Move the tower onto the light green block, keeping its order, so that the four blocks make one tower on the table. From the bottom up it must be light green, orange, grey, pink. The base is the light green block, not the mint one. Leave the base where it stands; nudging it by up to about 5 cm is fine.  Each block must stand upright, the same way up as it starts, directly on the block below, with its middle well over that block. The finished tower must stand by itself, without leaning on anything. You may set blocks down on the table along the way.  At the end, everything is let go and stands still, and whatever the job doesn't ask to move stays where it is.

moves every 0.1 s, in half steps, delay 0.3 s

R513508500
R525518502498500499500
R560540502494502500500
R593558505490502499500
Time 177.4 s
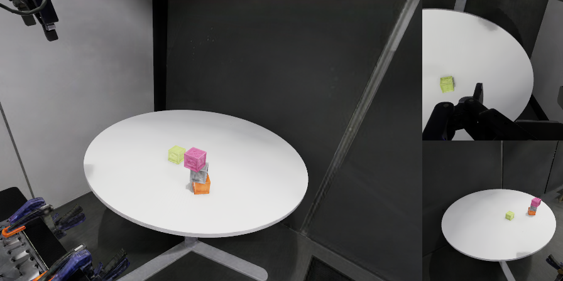C528 R404517390495593536418476551084e364466255

R632580507486502498500
R656596510482500496500
R666606513480500496500
R670610514480500496500
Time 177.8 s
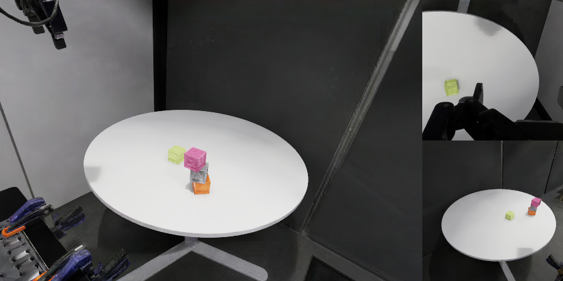C528 R411522390495594533419477553084e366463258

R669608516480500498500
R670604519480500498500
R674602520480500498500
R676604521478500495500
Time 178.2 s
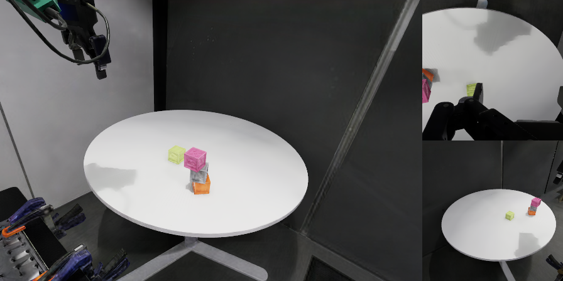C528 R432538390497597525419482556084e372454272

R676606521478500495500
R676610521478500497500
R676612521480500498500
R678612521480498498500
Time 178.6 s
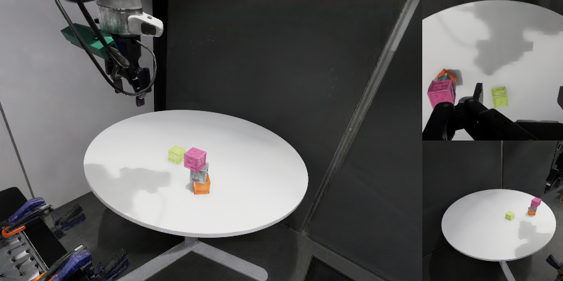C528 R455554391498599517420488559084e386448292

R666608519482498496500
R653600520482498496500
R620580517487498496500
R592560515490498497500
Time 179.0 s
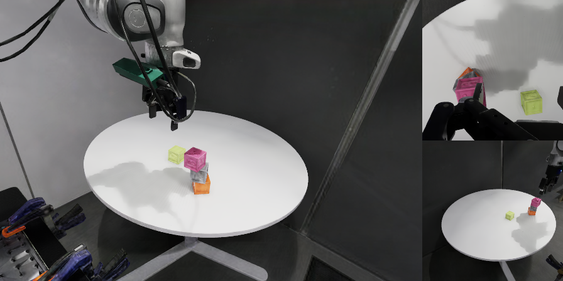C528 R477570392498600507421494561084e402450312

R561532513495496496500
R541510509497496495500
R528496505
R523490501
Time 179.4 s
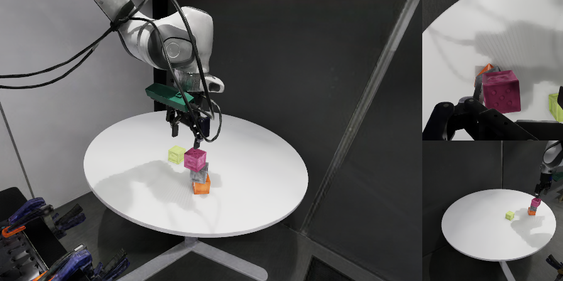C528 R491583393498600501422498562084e414456326

R519490500
R519492500
R515494499
R511496499
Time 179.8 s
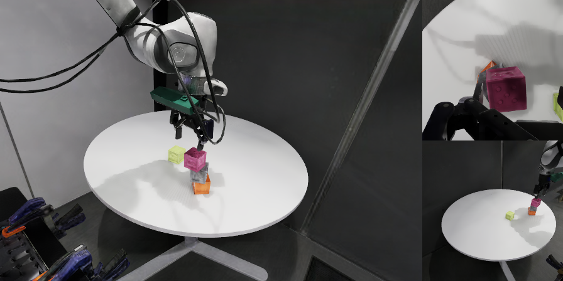C528 R494584394498600500421499562084e416457328

R507500498
hold
hold
hold
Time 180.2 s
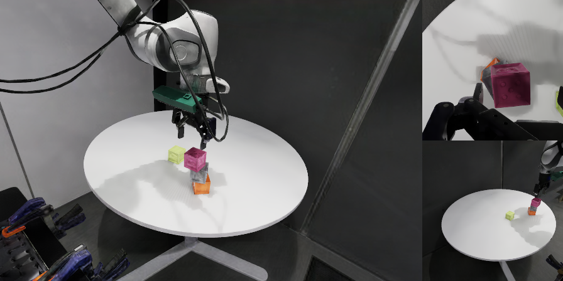C528 R496583394500600500421500561084e417457328

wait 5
R503504505500496500500
R506510506500492500500
R513520512499484502500
R519530519499476502500
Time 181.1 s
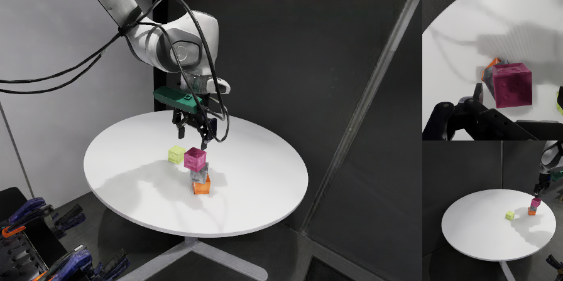C528 R496584394500600500421500561084e417458328

R521530519499478502500
R519528521502480501500
R511532518502488501500
R504538514502494501500
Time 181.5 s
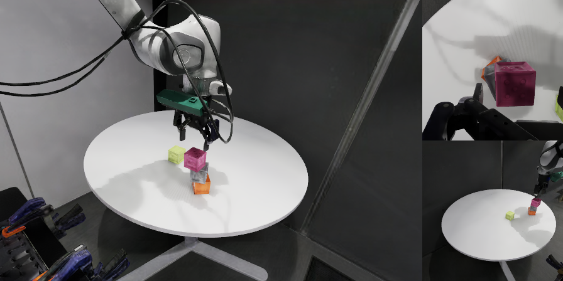C528 R497585394500600500417500555084e418459330

R499552510
R495564509
R496558507
R494548506
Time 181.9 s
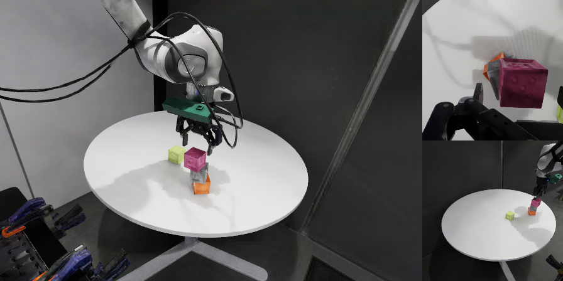C528 R500591396501600499412501548084e422462333

R494528506
R493510508
R495500509
R495496509
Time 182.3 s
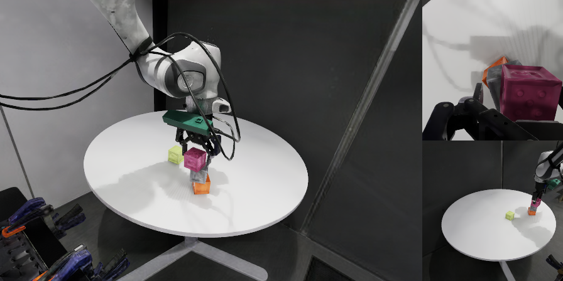C528 R500600396501600498412502548084e424465336

R493496508503502503460
R494498504503500503460
R493500502501500503460
R496500499501500503460
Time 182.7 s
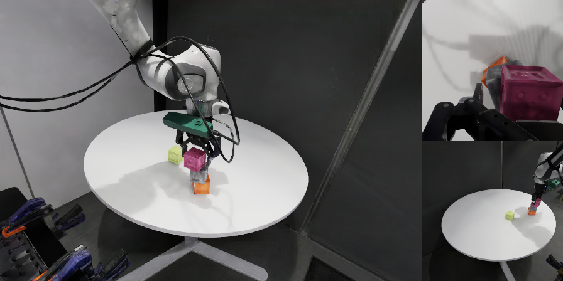C528 R500601397501600499412502548082e425466337

R496500499499500502460
R497500497499500502460
R497486495499500502460
R497472495499500502460
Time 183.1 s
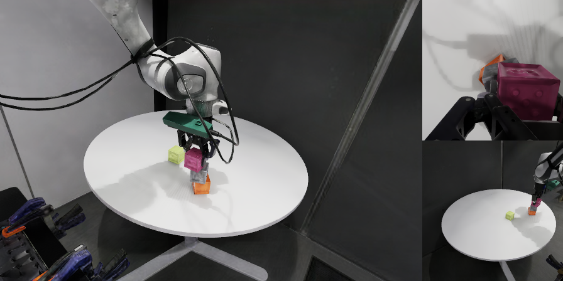C528 R500600397500600500412500548051e425466337

R479450508499500502460
R458428520
R412448545
R376474565
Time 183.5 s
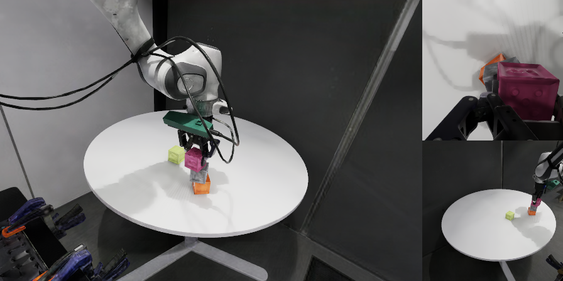C528 R500600398500600500412500548048e425465336

R348516573496504499490
R338546572494506498490
R348566569495506496490
R362576565496506494490
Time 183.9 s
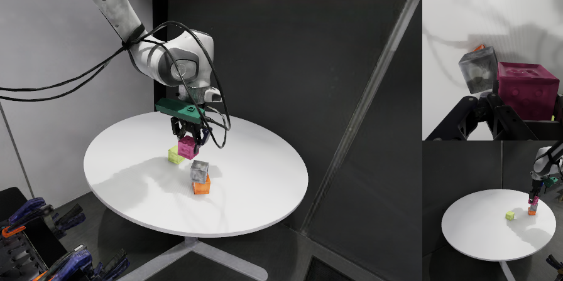C528 R490594406498600502411498546048e421463335

R375590563498506493490
R385600564498506493490
R405604556496504492490
R422606548496504492490
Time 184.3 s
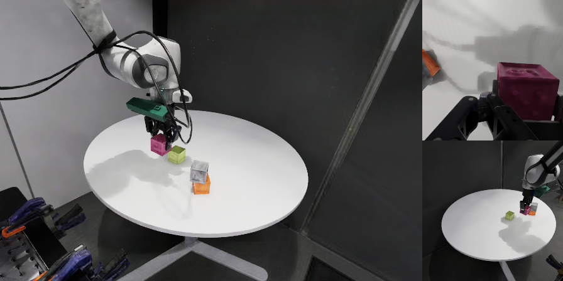C528 R465602418496600501412496547048e415464341

R456588532498504493490
R484572522498504493490
R506544513498504493490
R513524511498504493490
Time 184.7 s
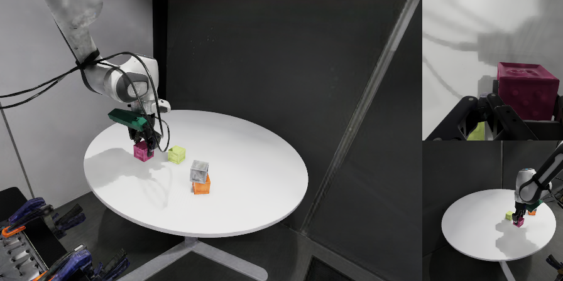C528 R449616426496600500412497548048e413469350

R512510508501502492490
R512504508501502492490
R511502504498502493490
R510504503498502493490
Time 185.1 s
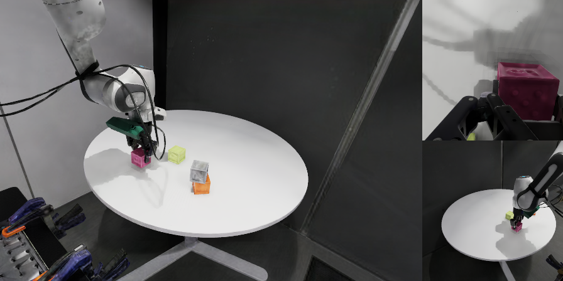C528 R447623427496600500413497548048e414474355

R508504502498502493490
R504504501
R502504501
hold
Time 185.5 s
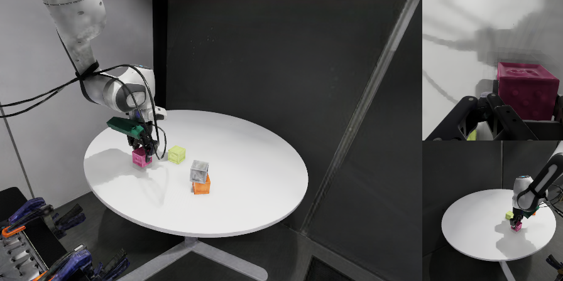C528 R447623428498600500413498549048e414474355

hold
hold
hold
hold
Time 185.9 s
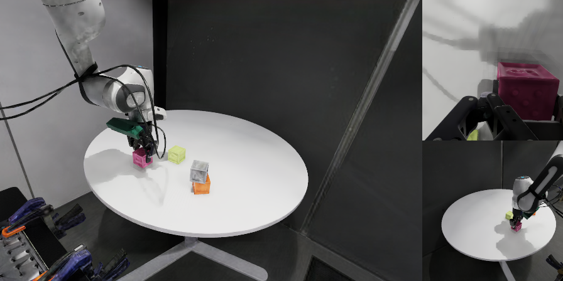C528 R448624428500600500413500549048e413474356

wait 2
R501508504502500501490
R501518509504500499490
R502522507
R501524504
R499518504501500503536
R499510504499500502536
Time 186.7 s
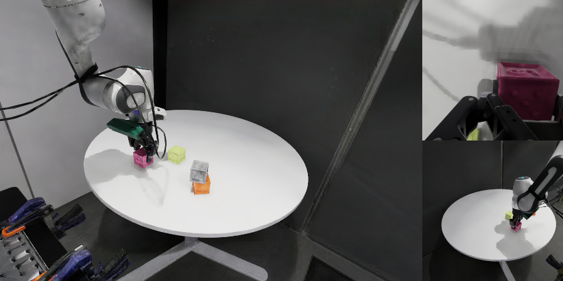C528 R449625429501600501413500549048e413475356

R499504504501500503536
R499500504501500503528
R497484497499500502520
R494470492497500503511
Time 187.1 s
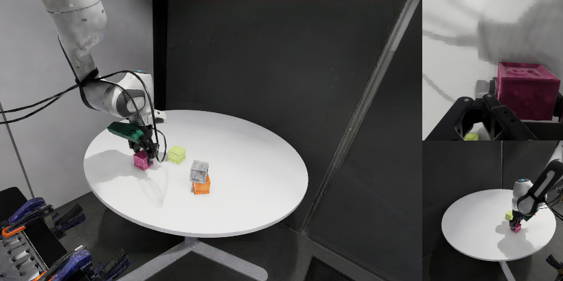C528 R449627429501600501413501549060e414477357

R499432489
R503396484497498503500
R542378461497488503500
R580372435497480503500
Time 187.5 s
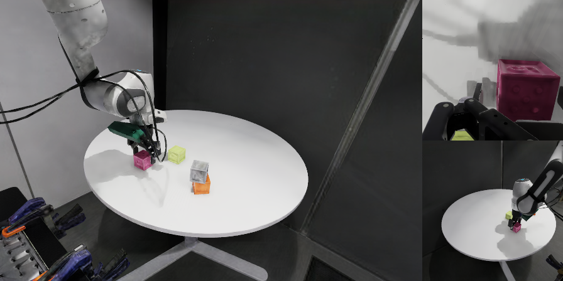C528 R449626430501600501413500549084e414476357

R616388407495472503500
R636406390494468504500
R640426385494464504500
R634438390496462505500
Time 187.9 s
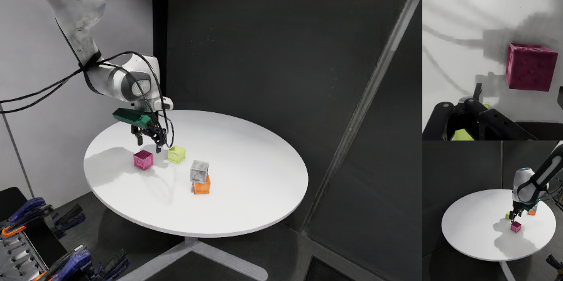C528 R454614430502600502412501547084e413470351

R633450400496460505500
R634456408496460505500
R622472419496462505500
R613486429499466504500
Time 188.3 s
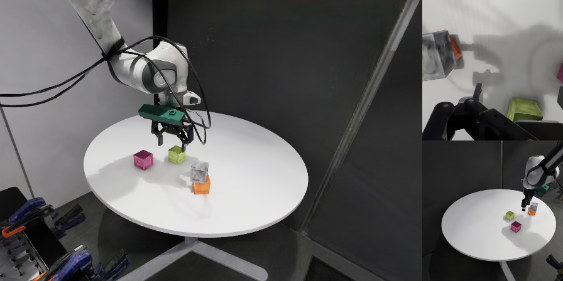C528 R481602414502600501405501532084e420465340

R578508452498472506500
R547528471498480506500
R518526489498486506500
R502518501498490506500
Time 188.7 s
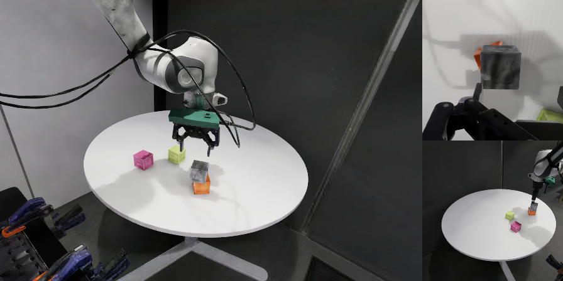C528 R499597402502600501402502518084e425465336

R498508506501492504500
R496500505501494504500
R497498503501494504500
R495498503501494504500
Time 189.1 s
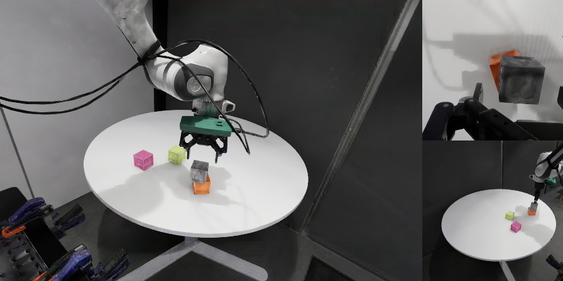C528 R505601398501600500401501512084e429468336

R495498503501496504500
R496500501
hold
hold
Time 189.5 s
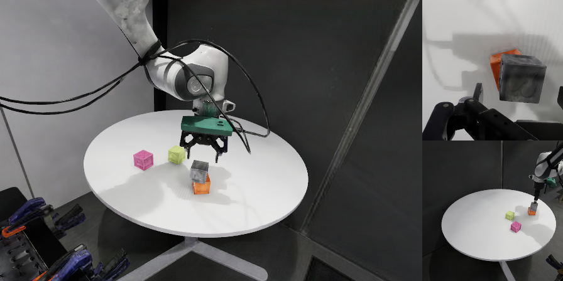C528 R505600398501600500401501510084e429468336

hold
hold
R497500503
R497498503
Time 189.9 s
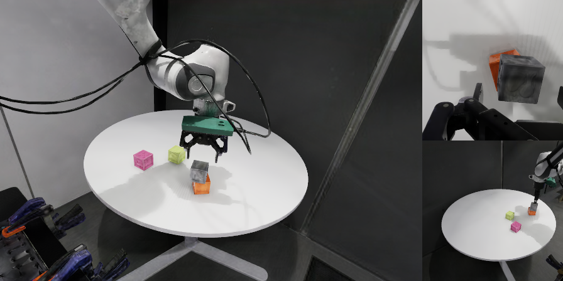C528 R505600398500600499400500509084e430468336

hold
hold
hold
hold
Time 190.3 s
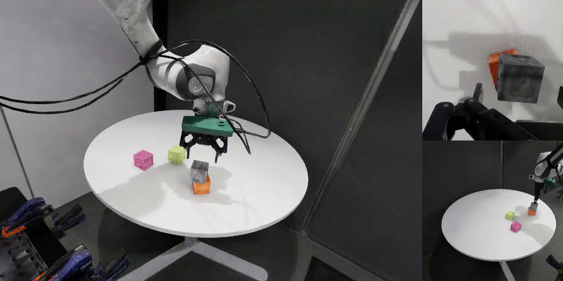C528 R505600398500600500400500509084e430468336

R496516501500508500500
R492532504500518500500
R495558503498516499500
R497578503499514497500
R502576507499510496500
R505566510502508494500
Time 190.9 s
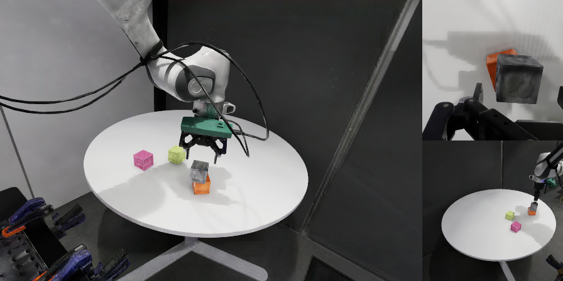C528 R504601399499600500401499511084e430468336

R506540513502506494500
R508518513502506494500
R508504513502506494500
R506500513502506494500
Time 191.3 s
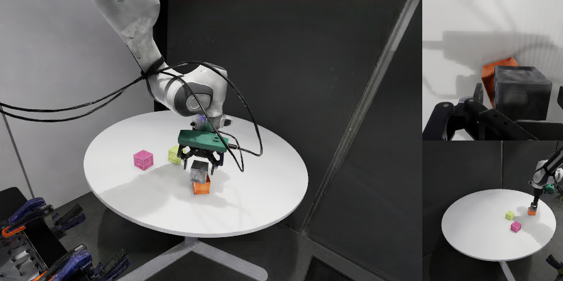C528 R503612397497600499401497515084e434473339

R505500510502506494460
R503502509502504494460
R502504507502504494460
R501504503499502496460
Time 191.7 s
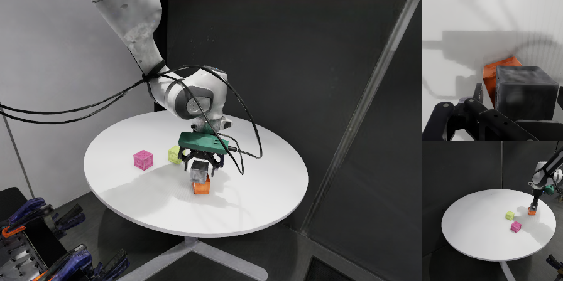C528 R504614398497600499401497515082e434474340

R499504497499502497460
R500502494499500497460
R500490494498500499460
R500478494498500499460
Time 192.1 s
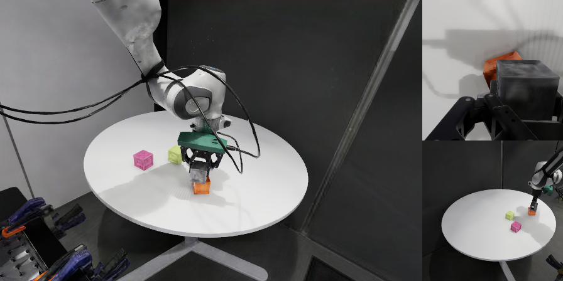C528 R504614400499600501401499517051e434474341

R482456498498506499460
R465434506498512499490
R417442518498526499490
R373460524497538501490
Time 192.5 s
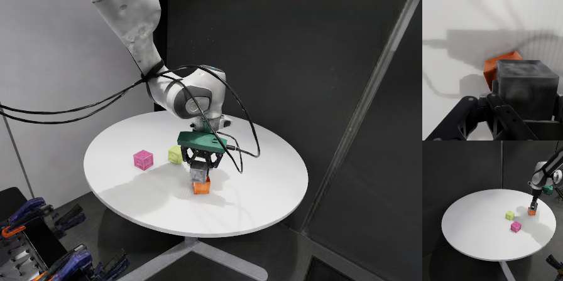C528 R504613400499600501402499518049e433474341

R347502525497544503490
R343536523497546501490
R381564510498538499490
R418580499498530499490
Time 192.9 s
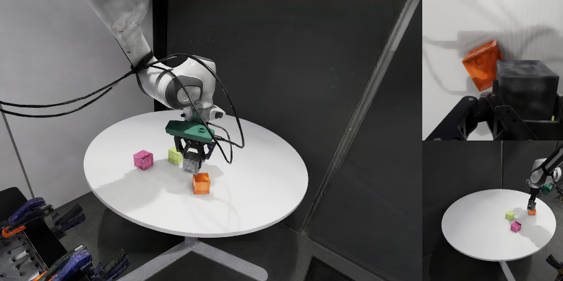C528 R495609406500600501405500532049e428471341

R462572488498518499490
R492560485500510500490
R506536487
R507514490
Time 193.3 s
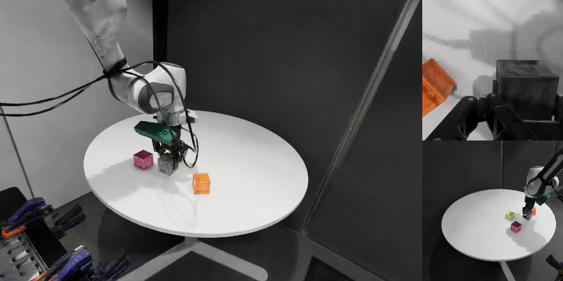C528 R475618411500600500412500548049e422471346

R506500496
R505494497
R505494497
R505494497
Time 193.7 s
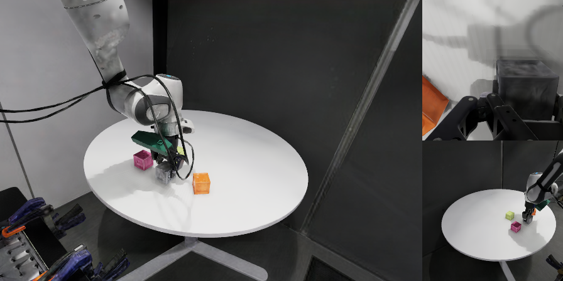C528 R474624410500600500414500551049e424474349

R505494497
R503494497
R501494498
R501494498
R499494497
R499496497
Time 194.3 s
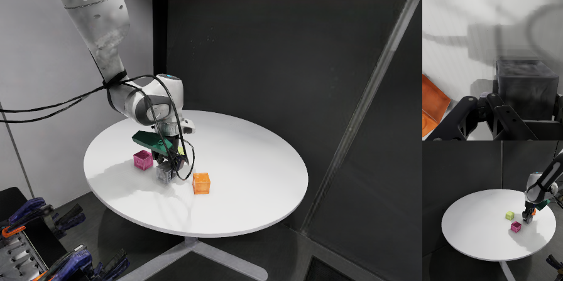C528 R475624409500600500414500552049e424474349

R497496497
R496498499
R494498498
R494500498
R494500498
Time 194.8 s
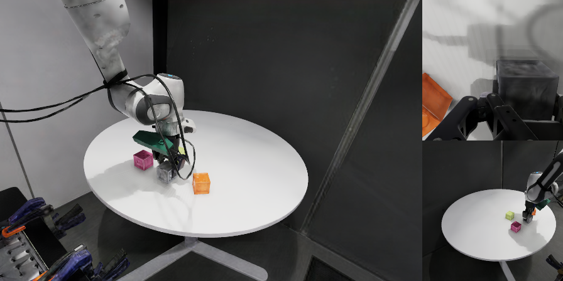C528 R476624410500600500414500551049e424474349

R494500498
R494500498
R494500498
hold
hold
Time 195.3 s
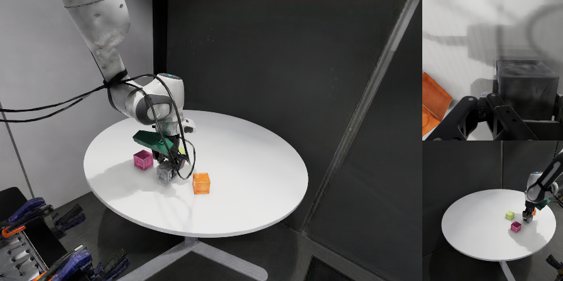C528 R475624409500600500414500551049e424474349

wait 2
R504508501
R506518506503500497490
R506522506
R506528506
R508526509503500497535
R510526509503500497535
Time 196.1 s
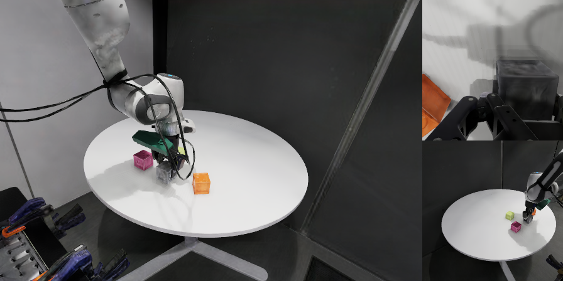C528 R475624409500600500414500551049e424474349

R511522512503500497535
R511520512503500497528
R510504509501500496519
R507490504501500498511
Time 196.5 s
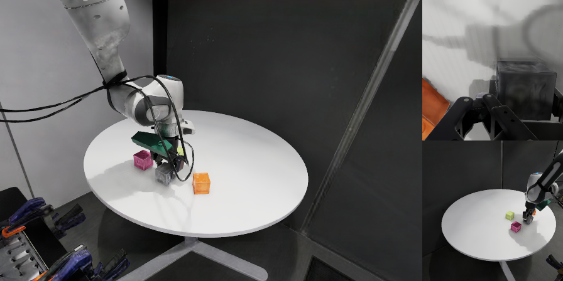C528 R474625409499600500414499551060e424474349

R508454502
R510418503501502498500
R541408490498528499500
R569410474498552499500
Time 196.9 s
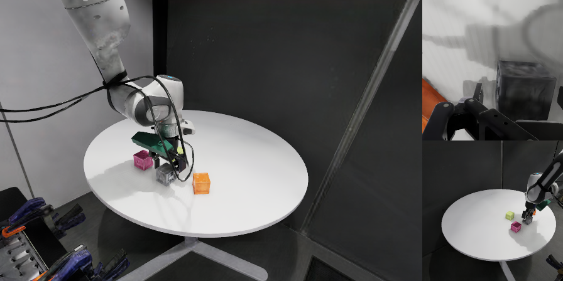C528 R474625409499600500414499551084e424473348

R594438463496572499500
R605466462496580499500
R607492467496584501500
R610508472496584501500
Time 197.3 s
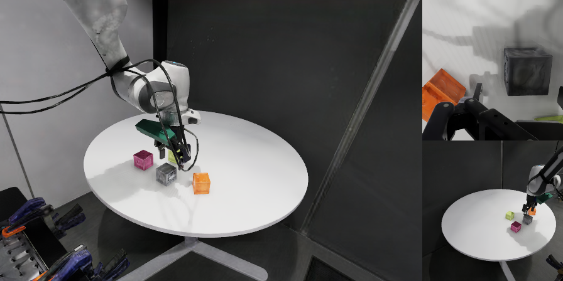C528 R480613408500600501422499562084e422469344

R603520480496578501500
R597530487496570501500
R577536495496554501500
R559536500496542499500
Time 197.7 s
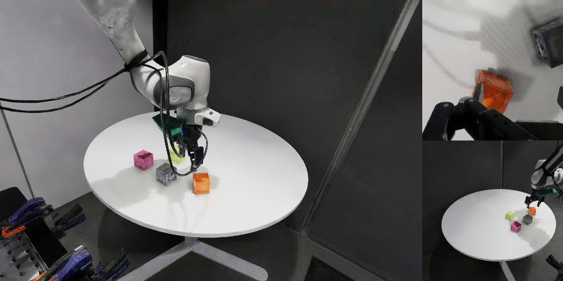C528 R495609401500600502453498588084e424469343

R539530504496526499500
R525520508494516498500
R518512508496510499500
R517508507496508499500
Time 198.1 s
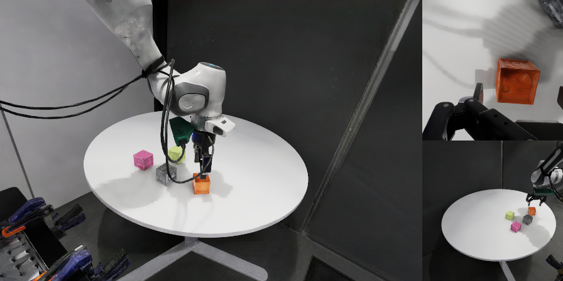C528 R505612399499600502476498597084e428473345

R515508507496506499500
R515508505496506499500
R511508504496504499500
R508508502
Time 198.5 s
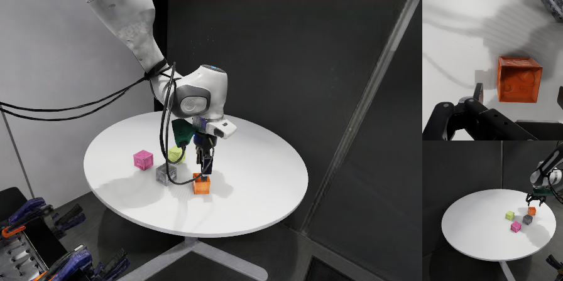C528 R506613399499600502480498598084e429475346

R504504501
hold
hold
hold
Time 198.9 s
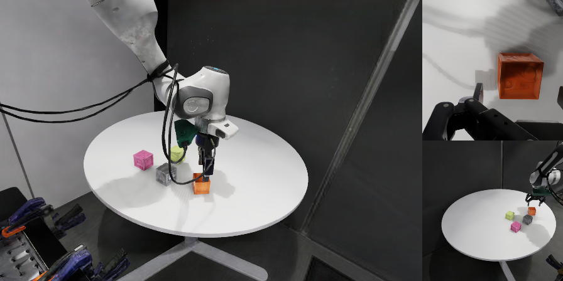C528 R507614399499600501482499598084e430476347

hold
hold
hold
hold
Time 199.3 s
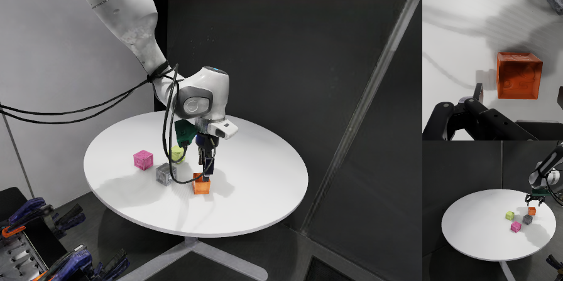C528 R508614400500600500482500598084e430477348

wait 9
R493514502
R491530503500502500500
R491556503
R496580507
R501582509
R506578513
R512554516505504497500
